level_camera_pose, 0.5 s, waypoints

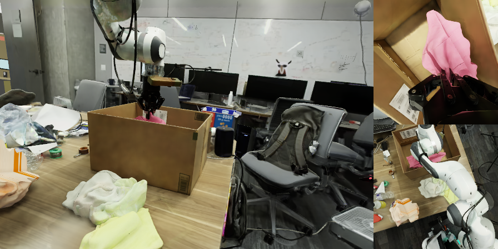R -148 180 793, -3 100 5, -77 1 -64, 10. Camera 436, 2 25 97, 100 -9 0
R463545448497600505423501436010

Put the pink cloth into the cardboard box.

R464565451501600504424503435000
